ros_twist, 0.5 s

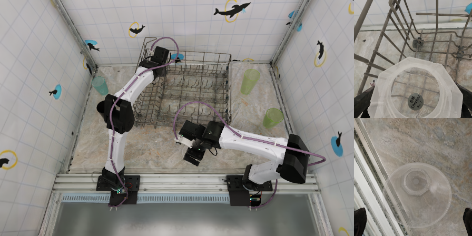R 117 -47 125, 10 23 -97, 92 -40 0, 96. L 555 154 177, 69 26 -68, 15 -96 -23, 71. Camera -177 -10 954, 49 4 -87, 1 -100 -4

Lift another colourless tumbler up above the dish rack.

right_twist: {linear: {x: -0.002, y: -0.006, z: -0.062}, angular: {x: -0.01, y: 0.01, z: 0.00}}
right_gripper: {position: 0.096}
left_twist: {linear: {x: -0.001, y: 0.005, z: -0.054}, angular: {x: -0.01, y: 0.00, z: 0.02}}
left_gripper: {position: 0.030}
